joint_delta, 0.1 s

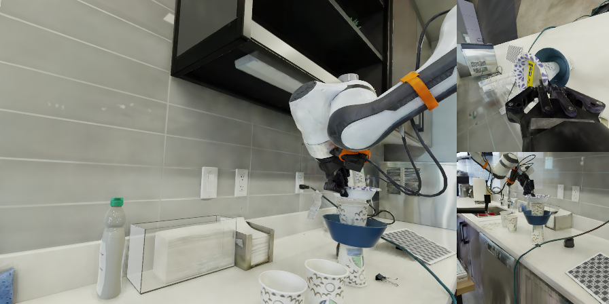R joints -10 -4 9 -120 -50 109 21, 530 -185 270, 1 -73 -68, 1 68 -73, 13. Camera 237 531 316, 75 -65 7, -66 -75 6

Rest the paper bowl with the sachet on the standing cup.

R504513504499483490513499
